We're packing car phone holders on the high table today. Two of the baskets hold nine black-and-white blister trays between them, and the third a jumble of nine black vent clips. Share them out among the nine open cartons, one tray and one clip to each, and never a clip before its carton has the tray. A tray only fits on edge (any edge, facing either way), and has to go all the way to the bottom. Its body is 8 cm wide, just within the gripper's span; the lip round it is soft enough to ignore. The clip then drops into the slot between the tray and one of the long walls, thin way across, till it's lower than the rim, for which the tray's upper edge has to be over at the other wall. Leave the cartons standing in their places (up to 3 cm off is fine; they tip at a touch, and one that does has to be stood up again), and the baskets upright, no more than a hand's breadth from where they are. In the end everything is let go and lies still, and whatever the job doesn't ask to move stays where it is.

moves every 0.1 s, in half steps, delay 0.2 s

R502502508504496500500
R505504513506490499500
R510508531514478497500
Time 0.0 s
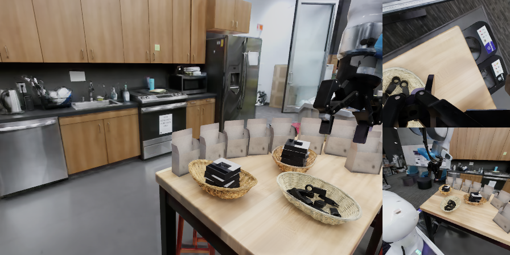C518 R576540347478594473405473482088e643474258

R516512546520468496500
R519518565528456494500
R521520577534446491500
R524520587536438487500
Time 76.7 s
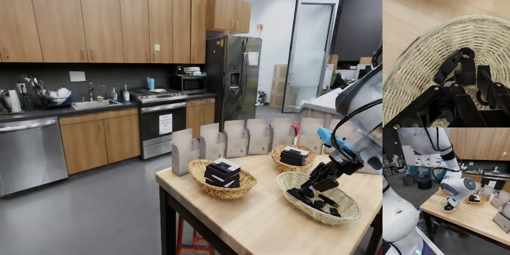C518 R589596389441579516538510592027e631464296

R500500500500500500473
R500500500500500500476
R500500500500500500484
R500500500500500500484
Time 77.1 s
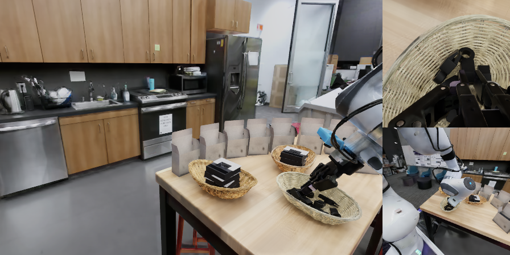C518 R589596389441579516538510592015e631464295

R500500500500500500484
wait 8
R500492500
R500484500
R506466503502498499490
R512450505503496496490
R533428514507492492490
R549410524511490487490
R575400539518482479490
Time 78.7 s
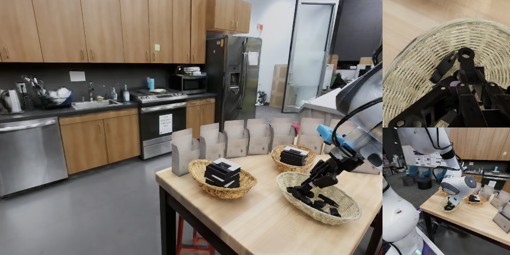C518 R591593392443580517535506593015e632464293

R594398549524478473490
R614402561527472465490
R626408566528468460490
R634416571528462455490
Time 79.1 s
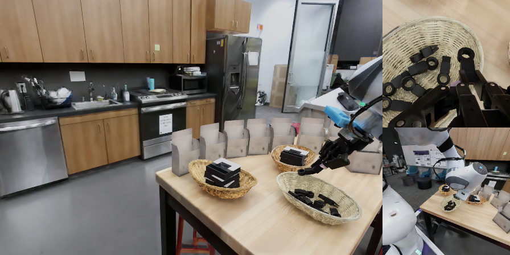C518 R604579401452584523525489596015e633465286

R635422575528458451490
R639428578525456448490
R645434581522456448490
R649438584518456445490
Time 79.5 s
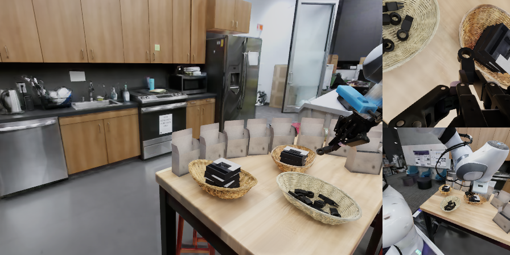C518 R624565414467589532502467594015e633465285

R651440587517456443490
R652438589515456442490
R652438593514456441490
R653446595513458439490
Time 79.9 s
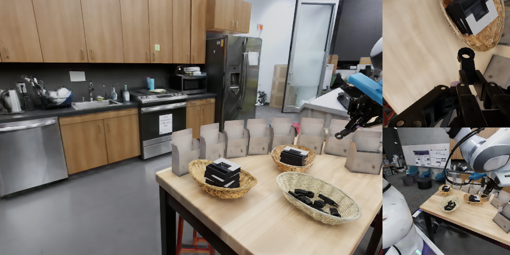C518 R645555427484590539473458586015e632464291

R654454597512458437490
R654478597508460434490
R654500597506460435490
R652532598504462435490
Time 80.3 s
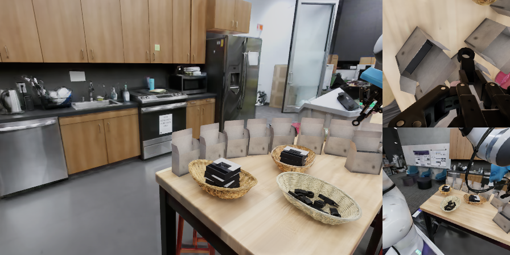C518 R667546441501589546444462573015e631465302

R650558599501462434490
R639574594499466439490
R628582590499470446490
R606580579498476458490
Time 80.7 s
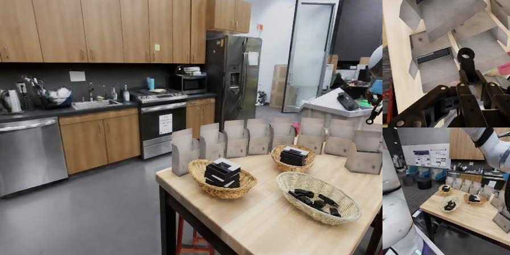C518 R688551454519584551422481559015e629469318

R586574572498482467490
R559564559498488479490
R540556549499492489490
R525544539500494496490
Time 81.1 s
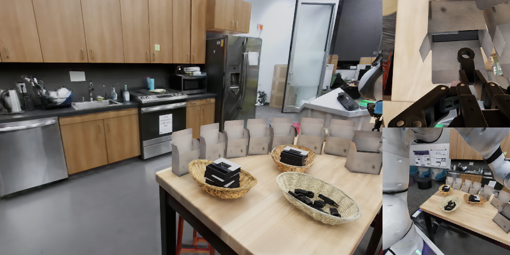C518 R702565464530579553414499551015e629476336

R519534531
R514524522
R509516518
R507508512
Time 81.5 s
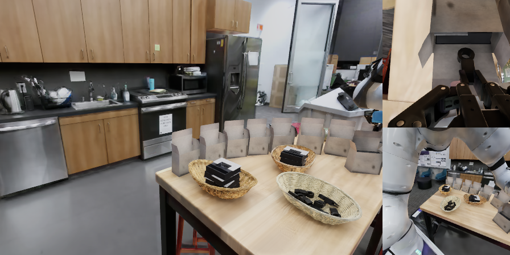C518 R704570467531579553413500550015e630480342

R505502509
R503500505
R502500504
R502500504
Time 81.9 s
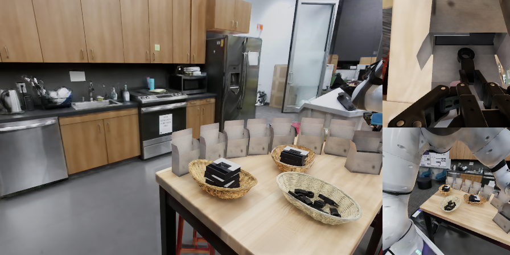C518 R705571468531579553413500550015e631482343

hold
hold
hold
hold
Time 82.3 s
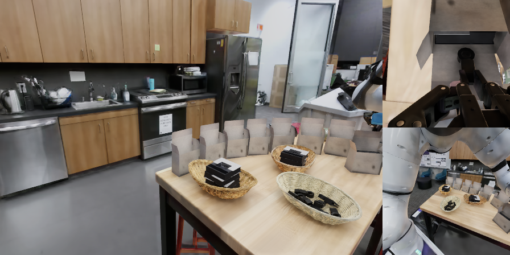C518 R705571469530579553413500549015e632482343

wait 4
R501502502
R499504503502500499490
R499504503
R501504502
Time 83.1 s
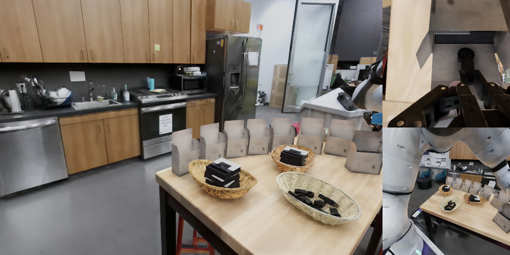C518 R705571469530579554413500549015e632482343

hold
hold
hold
hold
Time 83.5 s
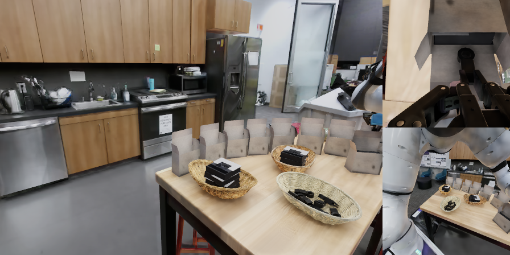C518 R705572469530578554413500549015e632482344

hold
R498504501
R497508499
R496512497
R497514495
R496514493
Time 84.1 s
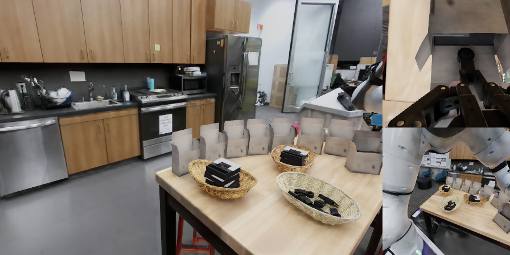C518 R705572469530578554413500549015e632482344

R497514490
R496514488
R497512490
R495514491
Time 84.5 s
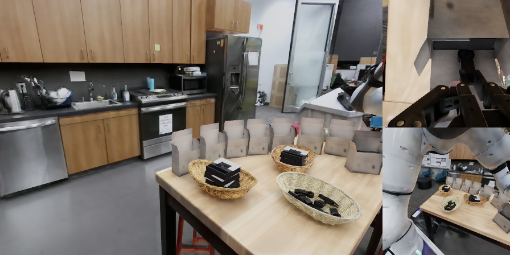C518 R705574469530578554413500549015e633483345

R496518493
R496516493
R499518494
R499520494
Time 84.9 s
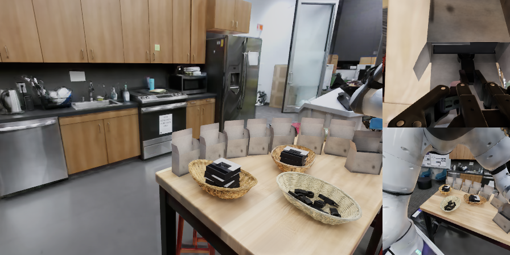C518 R705576469530578554413500549015e633484345

R499520494
R497514495
R497508495
R497502495
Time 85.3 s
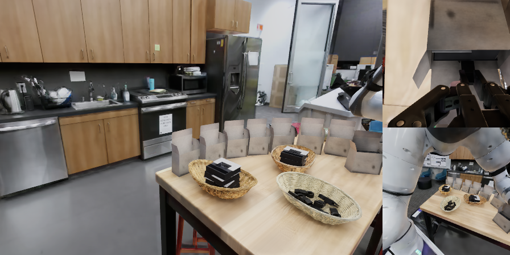C518 R705579469530578554413500549015e633484346

R497500495
R497500495
R497500495
R497500495
R497500495
R497498495
R496498497
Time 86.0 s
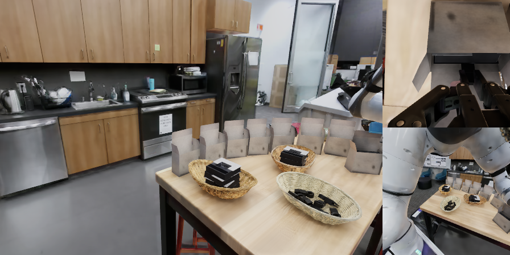C518 R705580469531578554413500549015e634485346

R496496497
R496496497
R496496497
R496496497
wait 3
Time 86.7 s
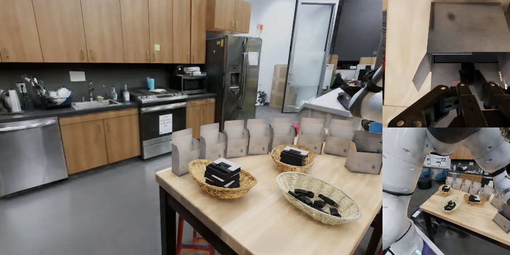C518 R705579469530578554413500549015e633484346

hold
hold
R500502500499500498520
R500500500499500498520
R501500502500500500520
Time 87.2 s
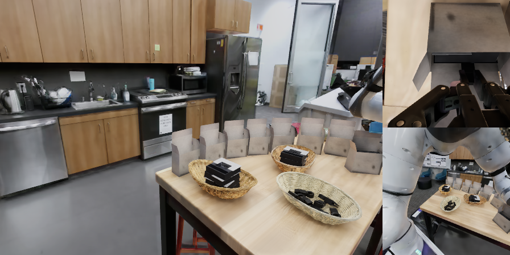C518 R705579468530578554413500549015e633484346

R503500501500500500512
R504500500
R504500500
R504500500
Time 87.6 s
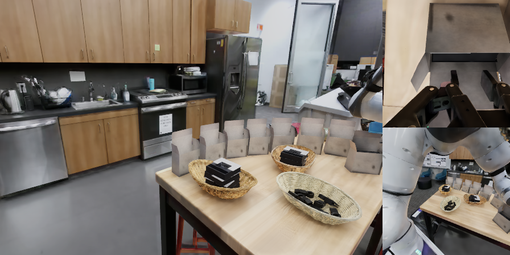C518 R704579469530578554413500549035e633484346

hold
hold
hold
hold
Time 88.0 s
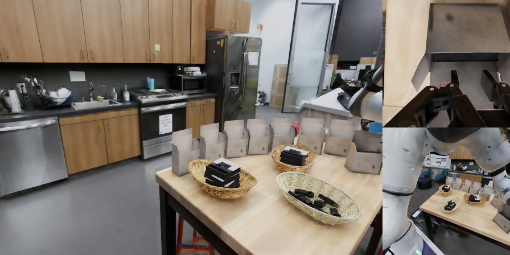C518 R704579468530578554413500549035e633484346

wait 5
R495494496
R493486490
R482468480501502502500
R472454469501504506500
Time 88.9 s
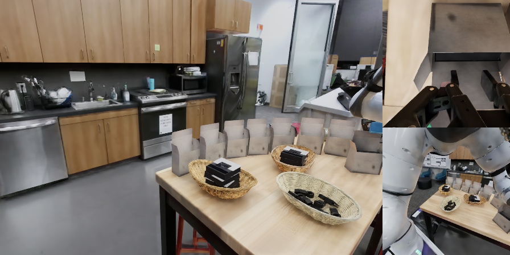C518 R705579468530578554413500549035e633483345

R451432458502510517540
R433418452503516528540
R415406450505524543540
R403400450504530554540
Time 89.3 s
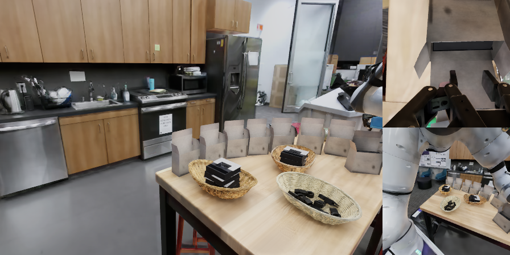C518 R700568466527578556415492552052e631478338

R397410451503536562531
R395418452504540566522
R394444455500544568513
R393468457498546569500
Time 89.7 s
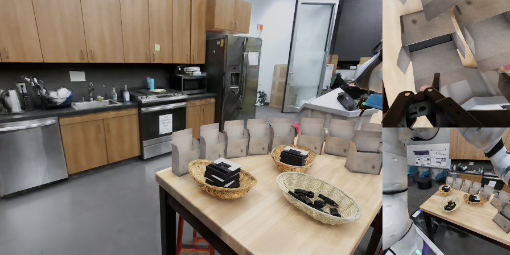C518 R687555462514582556427470562084e629472328

R393498462495546571500
R393520464494546569500
R393536466492548570500
R393544469489548569500
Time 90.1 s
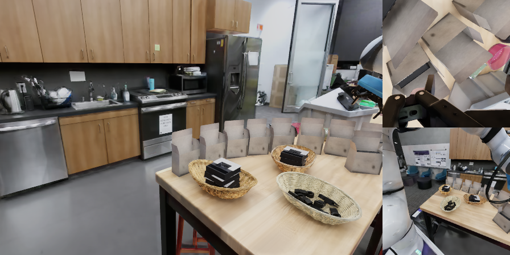C518 R672551458497584555455450574088e628468319

R393546469485546569500
R393544469483546570500
R394542471480546569500
R395540470480546569500
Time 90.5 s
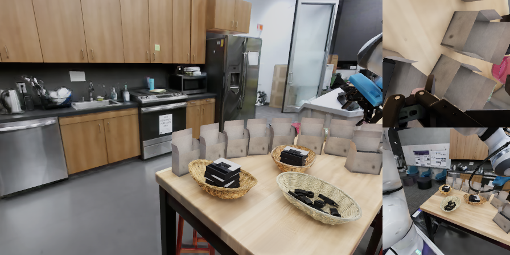C518 R657557455480583553490445583088e627468318

R395540470476546570500
R394542468473544569500
R395544470471542568500
R396546472468542567500
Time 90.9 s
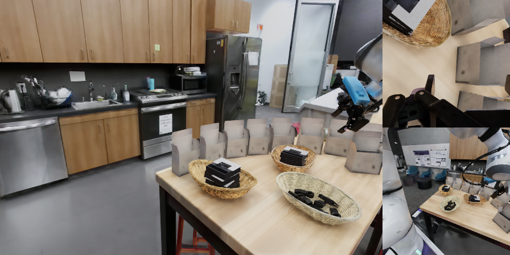C518 R642564451463578551525455586088e626468318

R399550472465542566500
R400554474462540565500
R409560478462536561500
R418564483462532557500
